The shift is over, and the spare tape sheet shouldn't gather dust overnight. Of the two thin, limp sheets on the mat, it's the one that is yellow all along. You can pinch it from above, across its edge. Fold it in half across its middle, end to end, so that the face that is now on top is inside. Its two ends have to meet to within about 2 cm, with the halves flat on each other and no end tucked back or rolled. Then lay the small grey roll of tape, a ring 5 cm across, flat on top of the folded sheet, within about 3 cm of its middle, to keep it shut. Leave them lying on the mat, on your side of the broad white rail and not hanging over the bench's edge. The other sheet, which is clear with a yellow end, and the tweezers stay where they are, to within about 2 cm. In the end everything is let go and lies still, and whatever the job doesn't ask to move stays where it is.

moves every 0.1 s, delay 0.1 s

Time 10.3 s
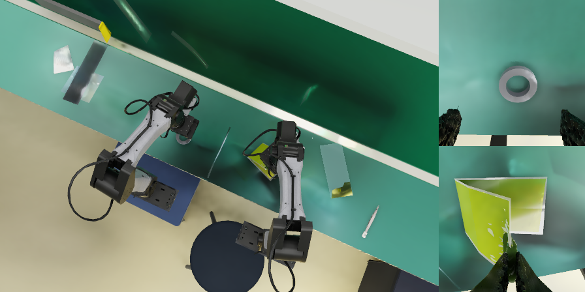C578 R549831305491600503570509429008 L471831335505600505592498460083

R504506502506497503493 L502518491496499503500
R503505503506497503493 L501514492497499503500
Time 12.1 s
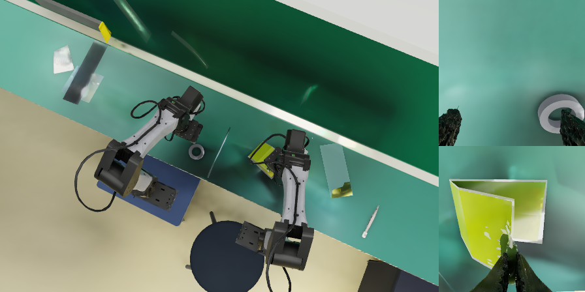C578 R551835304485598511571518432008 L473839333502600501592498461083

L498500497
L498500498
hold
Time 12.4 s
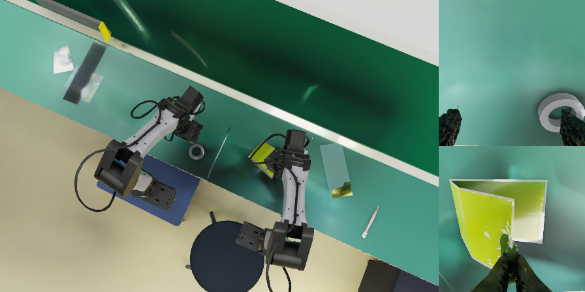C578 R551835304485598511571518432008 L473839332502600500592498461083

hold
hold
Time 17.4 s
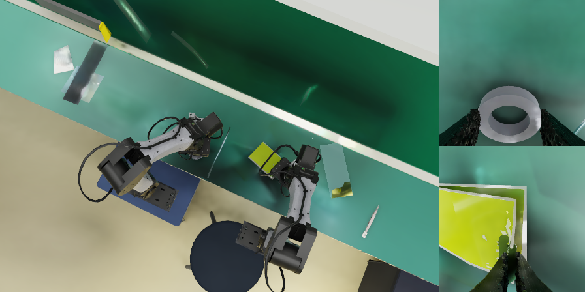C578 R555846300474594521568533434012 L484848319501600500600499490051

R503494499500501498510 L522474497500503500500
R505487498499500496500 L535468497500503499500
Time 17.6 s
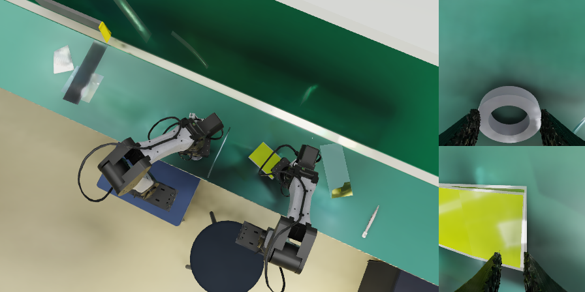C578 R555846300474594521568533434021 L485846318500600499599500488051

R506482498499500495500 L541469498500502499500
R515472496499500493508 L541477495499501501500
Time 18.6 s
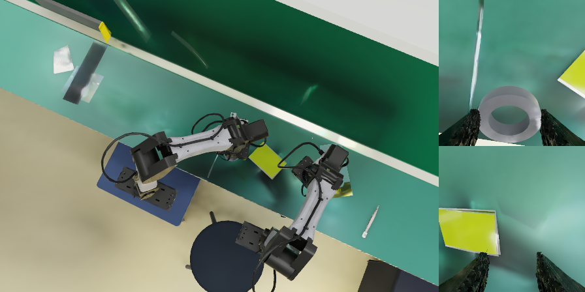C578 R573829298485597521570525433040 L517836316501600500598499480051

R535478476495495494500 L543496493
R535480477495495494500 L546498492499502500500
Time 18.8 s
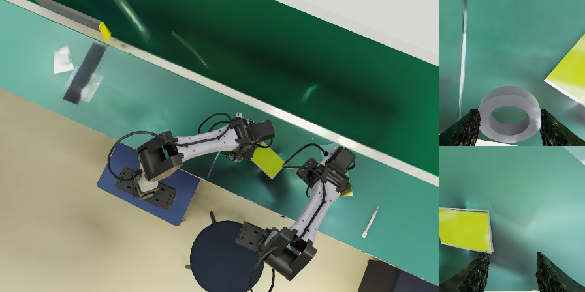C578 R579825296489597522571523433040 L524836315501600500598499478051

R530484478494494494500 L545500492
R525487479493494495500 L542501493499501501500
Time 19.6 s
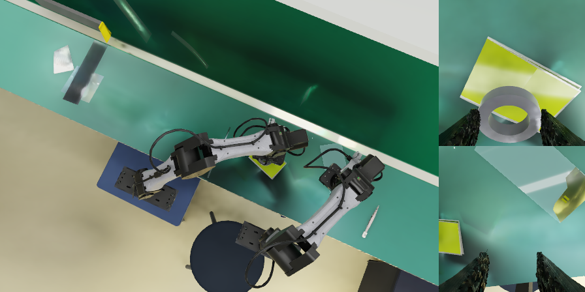C578 R593817291497598518575514435040 L546842312501600501597499474051

R509494488495498496500 L505506497
R511493488495498495500 L504507497
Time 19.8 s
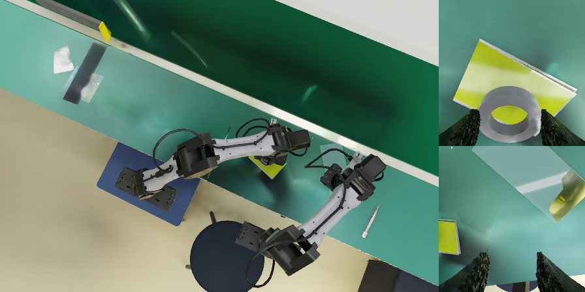C578 R594817290498598518576513436040 L546842312501600501597499474051

R508494489495498496500 L504508497
R507494490495498495500 L504510497
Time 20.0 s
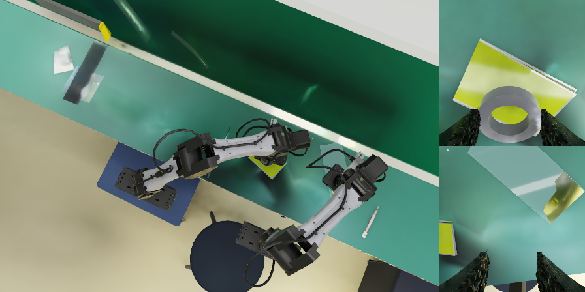C578 R596816290500599517576511436040 L546842312501600500597499475051

R507494490495498494500 L504513497
R507494490495498495500 L504513497
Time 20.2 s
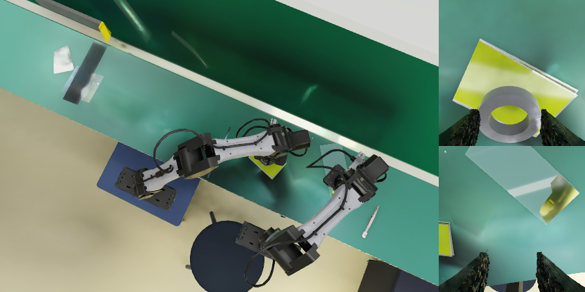C578 R597816289502599516577509436040 L546842312501600500597500475051

R506493491495498493500 L504515497
R506493492495498492500 L504515498
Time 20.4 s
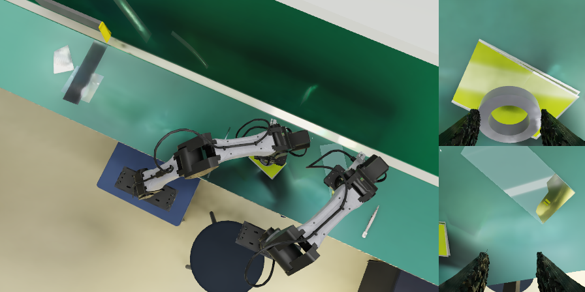C578 R597816289503599515577507436040 L546843312500600500597500475051

R505494492496498493500 L505513498
R504494493497498494500 L504511498
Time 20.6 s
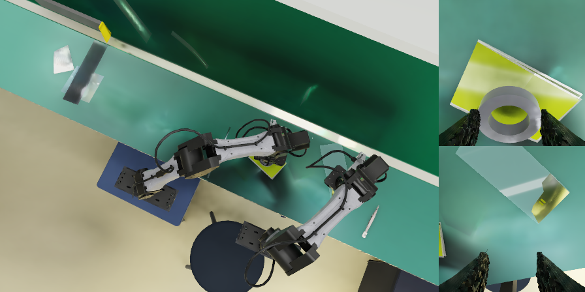C578 R598816288505599513577504436040 L546845312500600500597500475051

R501494494498498495500 L505509498
R501493495498498496500 L504508498
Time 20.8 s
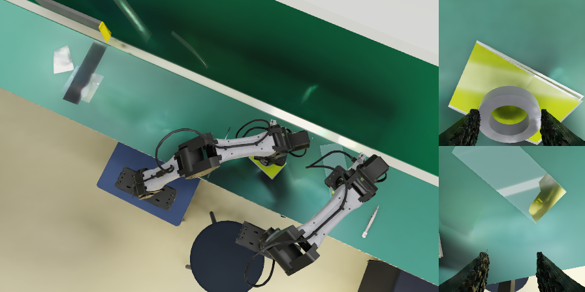C578 R598816288506599512577503436040 L546845312500600500597500475051

R500494495498498496500 L504507498
R500493495498498496500 L504507498
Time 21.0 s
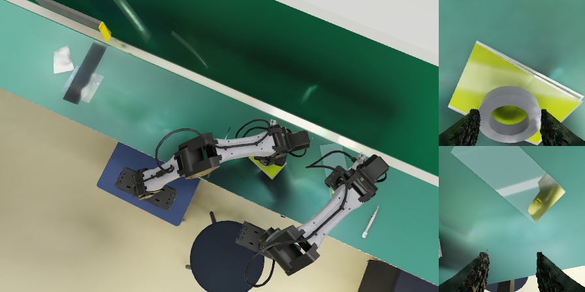C578 R598816287506599511577503436040 L546845312500600500597500475051

R500494496499499496500 L504506498
R500495497 L503503498
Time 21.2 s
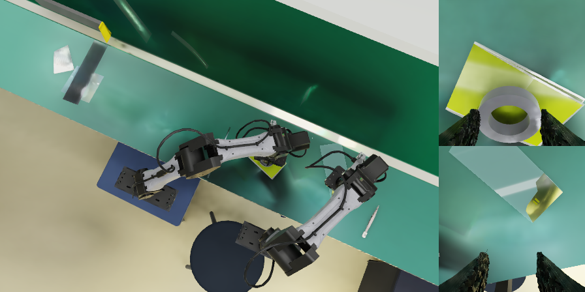C578 R599815287508599511578501437040 L546847312499600500597501475051

R500498498 L503500499
L503499499
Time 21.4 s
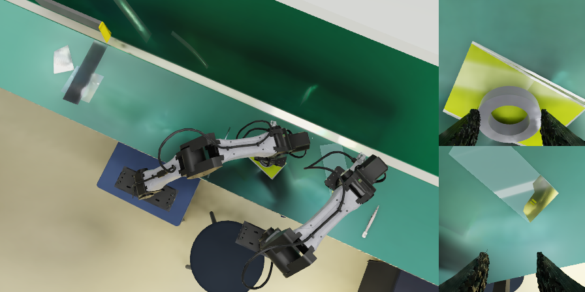C578 R599814287510599511578499437040 L546847312499600500597501475051

L503499499
L503498499
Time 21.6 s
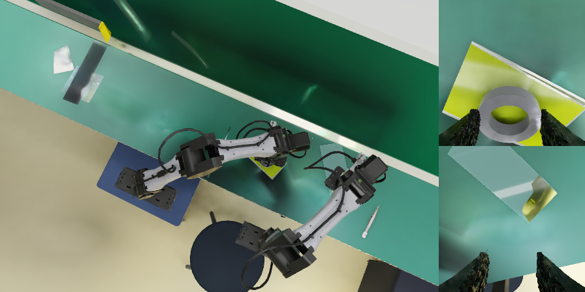C578 R599814287510599511578499437040 L547847312500600500597501475051

L502499500
L502499500
L502499500
L501498500
L501499500
L501499500
L501498501
L501499501
hold
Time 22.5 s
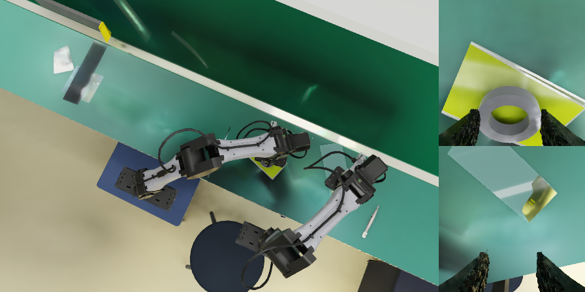C578 R599814287510599511578499437040 L547847312500600500597500475051

hold
hold
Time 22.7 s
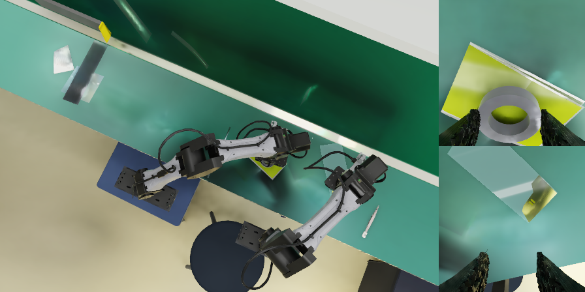C578 R599814287510599511578499437040 L547847312500600500597500475051

hold
L500500500500501500521
L500500500500501500521
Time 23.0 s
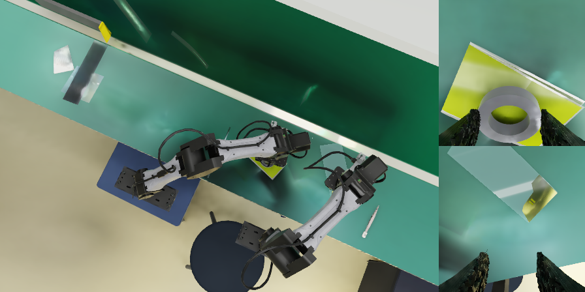C578 R599814286510599511578499437040 L547847312500600500597500475058

L499500500500501500513
hold
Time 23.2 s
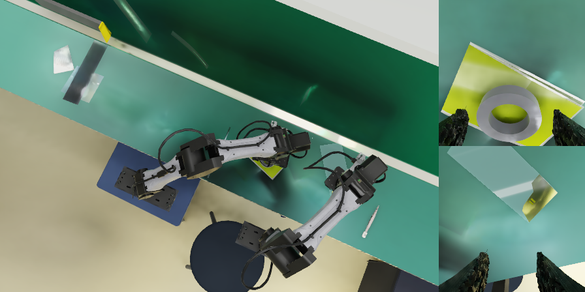C578 R599814286510599511578499437040 L547847312500600500597500475071

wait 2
L499492500500501500505
L499484500500501500505
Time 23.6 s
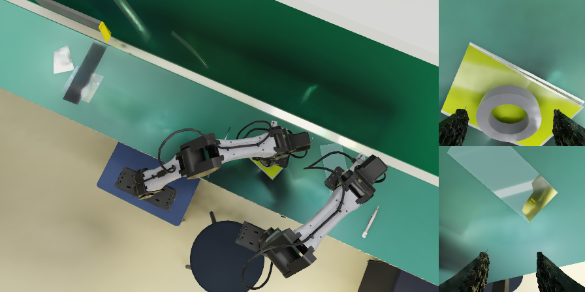C578 R599814286510599511578499437040 L547847312500600500597500475073

L496466500
L492450499
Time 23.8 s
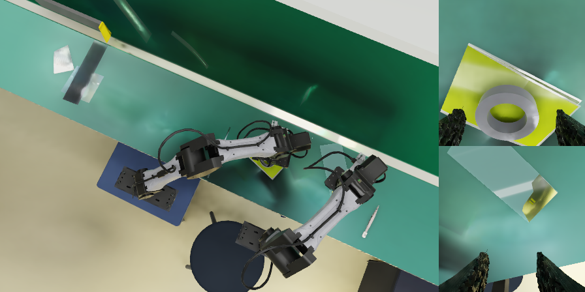C578 R599814286510599511578499437040 L549845312502600501597499474075

L480438496
L469428494
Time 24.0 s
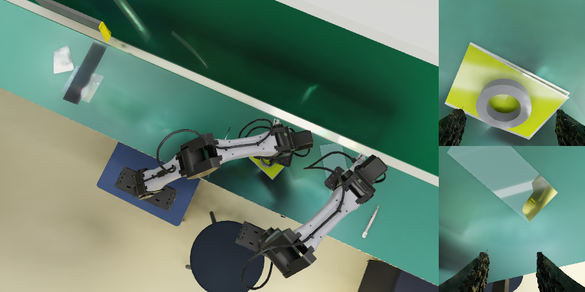C578 R599814286510599511578499437040 L549840312501600501597499474075

L470440495
L478456496
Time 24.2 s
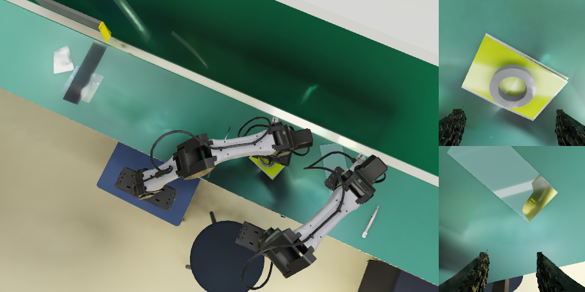C578 R599814286510599511578499437040 L545831311501600501597499474075

L485475498
L488486498
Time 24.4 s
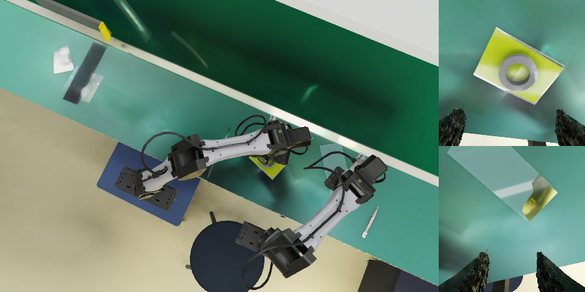C578 R599814286510599511578499437040 L544828311501600501597499474075

L490487499
L491487499
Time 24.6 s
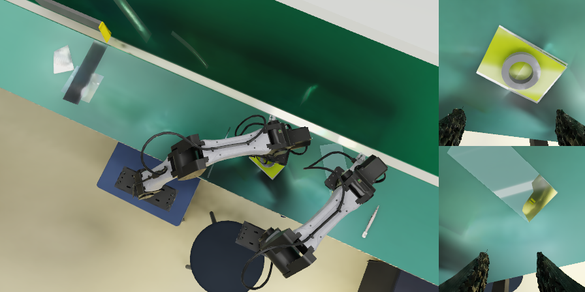C578 R599814286510599511578499437040 L543828311500600501597500474075

L493488500
L496488500
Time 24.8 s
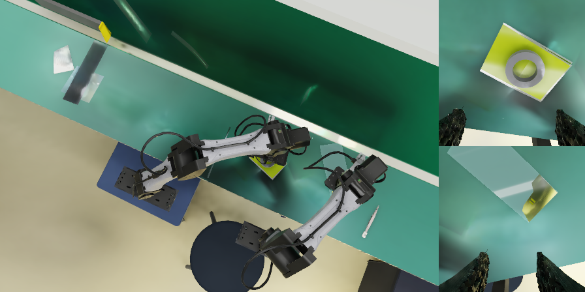C578 R599814286510599511578499437040 L542827311499600500596501474075

L498491500
L499495500
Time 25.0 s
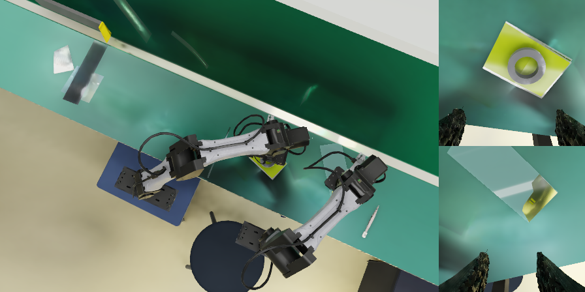C578 R599814286510599511578499437040 L541825311500600501596500474075

hold
hold
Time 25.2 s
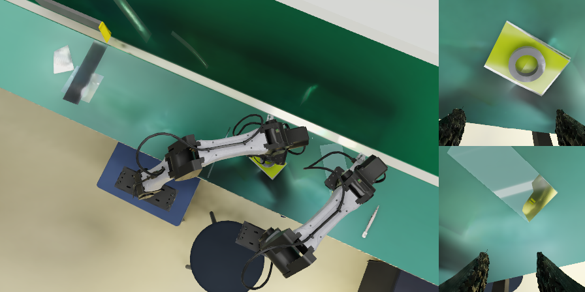C578 R599814286510599511578499437040 L541824311500600501596500474075

hold
hold
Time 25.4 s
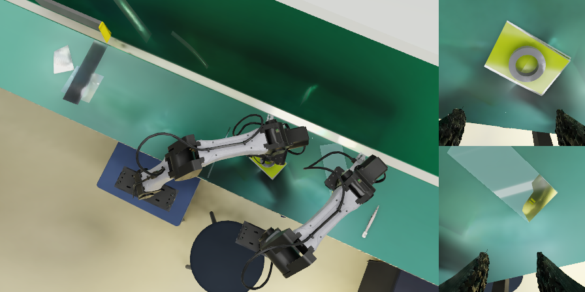C578 R599814286510599511578499437040 L541824311500600501596500474075

hold
hold
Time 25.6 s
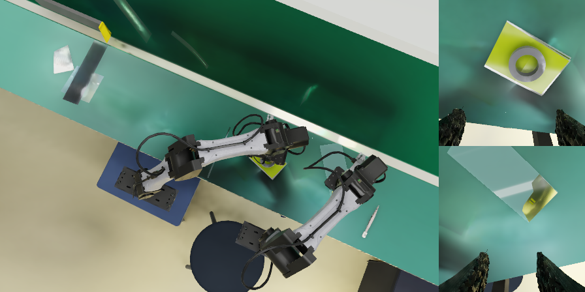C578 R599814286510599511578499437040 L541824311500600501596500474075

hold
hold
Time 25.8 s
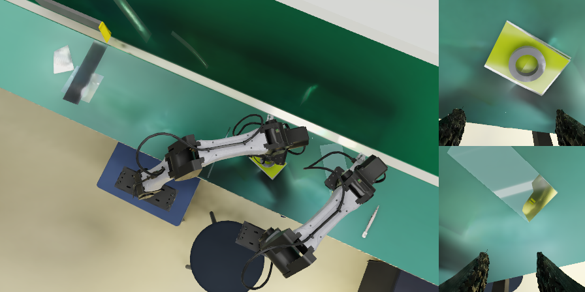C578 R599814286510599511578499437040 L541824311500600500596500474075

hold
hold
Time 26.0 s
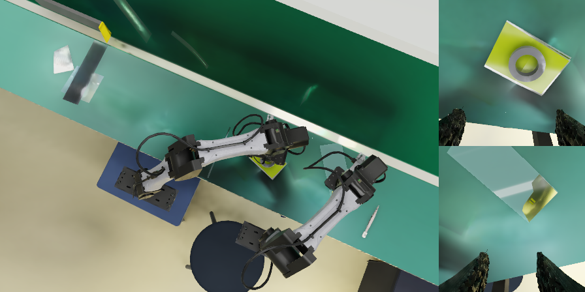C578 R599814286510599511578499437040 L541824311500600500596500474075

hold
hold
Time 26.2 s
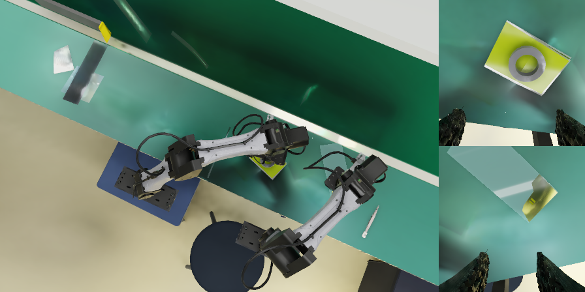C578 R599814286510599511578499437040 L541824311500600500596500474075

hold
hold
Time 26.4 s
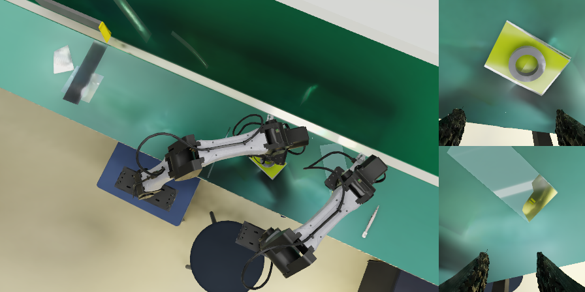C578 R599814286510599511578499437040 L541824311500600500596500474075

done
